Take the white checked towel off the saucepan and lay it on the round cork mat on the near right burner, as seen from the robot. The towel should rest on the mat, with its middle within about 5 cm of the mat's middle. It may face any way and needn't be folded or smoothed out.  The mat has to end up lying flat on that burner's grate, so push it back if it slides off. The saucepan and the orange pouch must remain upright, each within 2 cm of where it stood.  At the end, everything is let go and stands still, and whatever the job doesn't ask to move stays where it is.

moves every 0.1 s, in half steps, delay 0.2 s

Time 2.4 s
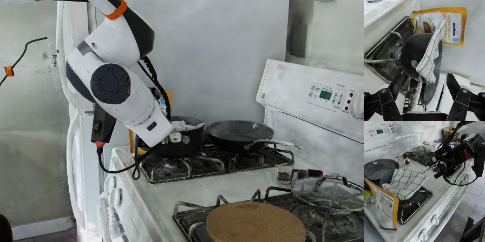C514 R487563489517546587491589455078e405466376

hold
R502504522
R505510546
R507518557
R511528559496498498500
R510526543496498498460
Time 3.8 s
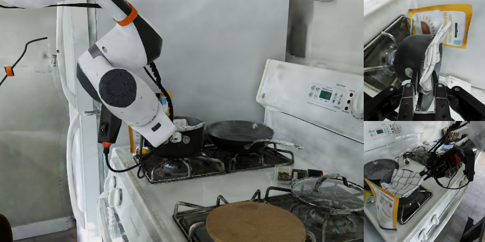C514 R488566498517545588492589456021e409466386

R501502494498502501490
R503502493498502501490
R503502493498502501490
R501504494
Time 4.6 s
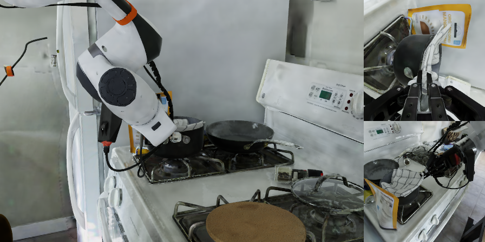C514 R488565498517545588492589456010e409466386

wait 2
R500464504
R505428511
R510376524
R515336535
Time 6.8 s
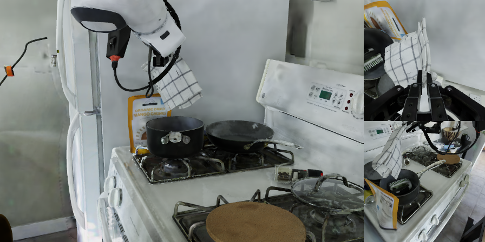C514 R494520509518546587491589455010e402466377

hold
hold
hold
hold
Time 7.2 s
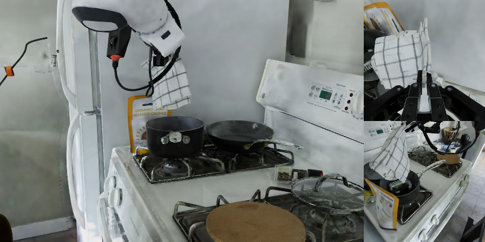C514 R493520510517546587491589455010e402466377

hold
hold
hold
hold
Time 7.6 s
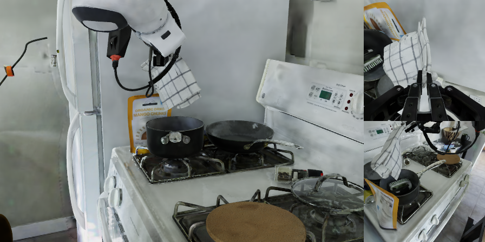C514 R493520510517546587491589455010e402466377

hold
hold
R529498475498502501490
R558498450497504502490
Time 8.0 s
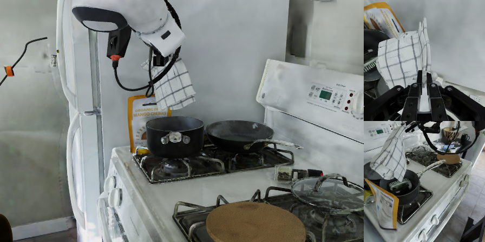C514 R493520510517546587491589455010e402466377

R585500425494506501490
R597500414492506503490
R600504407492506503490
R600510404490506504490
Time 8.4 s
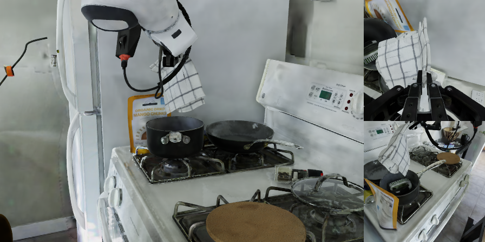C514 R502520502519548586490588453010e402466376

R602518399490506504490
R604526395490508504490
R603536386489508505490
R602542380488508503490
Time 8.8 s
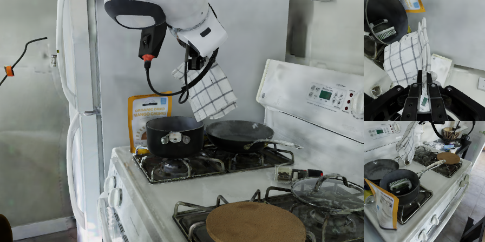C514 R519522483521552583486585450010e403466376

R596552371487506501490
R591558366487506501490
R577568360487504501490
R568576356487504501490
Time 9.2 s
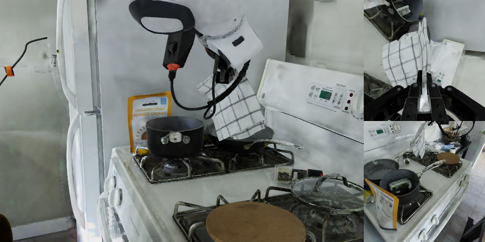C514 R533529462524558578480582446010e407466377

R544582355490502499490
R525586352493500497490
R493578353495498496490
R467570356
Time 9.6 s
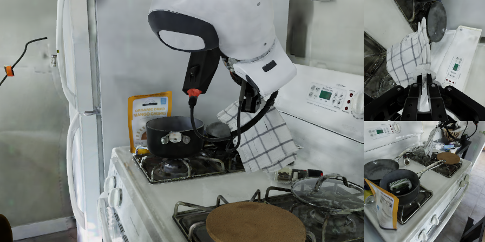C514 R541539441526562574477579443010e410466378

R448564365500496496490
R438556374502494496490
R436556387504494495490
R438560397504494495490
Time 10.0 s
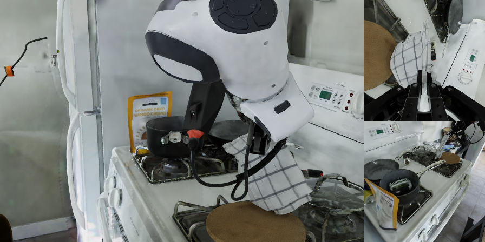C514 R538552414526564572475577441010e410467375

R445570416503494493490
R453580433503494493490
R464586450501494494490
R475592459
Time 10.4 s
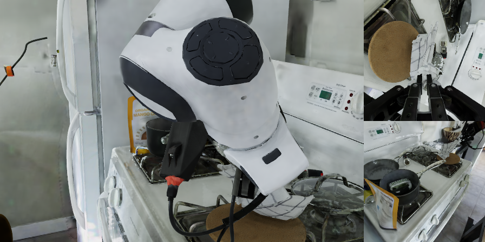C514 R530561397526563573476578442010e409467373

R486590471
R493590478
R499566491
R503542498
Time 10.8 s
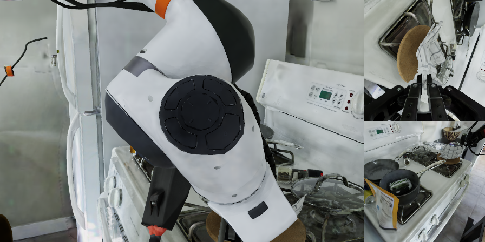C514 R526571391525563574477578441010e412467374

R506522506
R507508507
R509504506501500494490
R509504506501500494490
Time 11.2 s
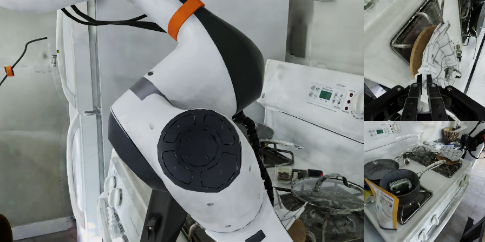C514 R525578389524564573477577441010e418468378

R507506507
R506506506
R503506505
R500502504
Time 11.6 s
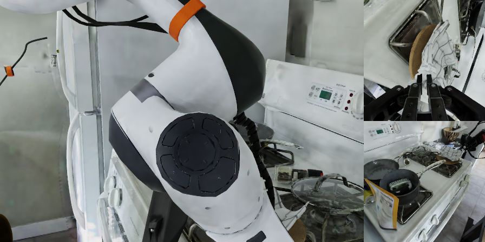C514 R526578389526563574479578441010e418468378

R500500504
R499498503
R501496502
hold
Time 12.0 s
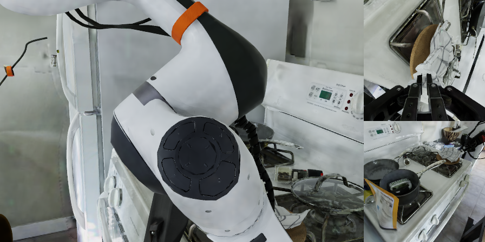C514 R526579390525563574479578441010e419468379

hold
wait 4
R502496499502502499532
R502496499502502499532
R502496499500502500531
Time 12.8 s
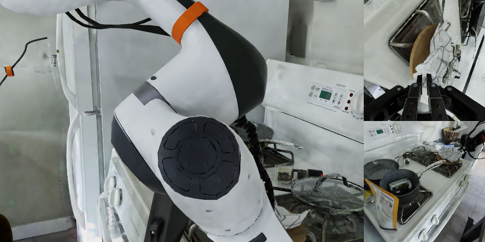C514 R526579390525563574479578441010e419468379

R499496498500500500522
R492478479500500500513
R485460460
R479430444499500503540
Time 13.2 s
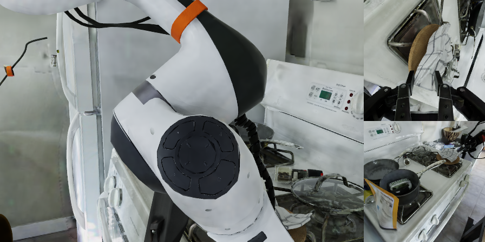C514 R526578390526562574480579442042e417468378

R473404434499500503540
R474386443501500502540
R471378454503498501533
R472410475503498501524
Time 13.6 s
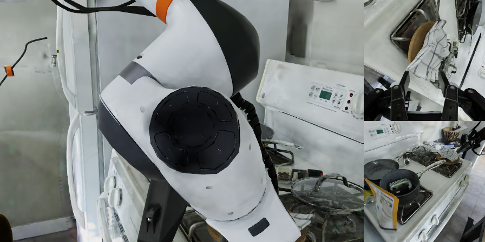C514 R526569383527563573479578441059e412467373

R476448489500496504516
R478482499499494506506
R480502503497494507500
R482510502495494508500
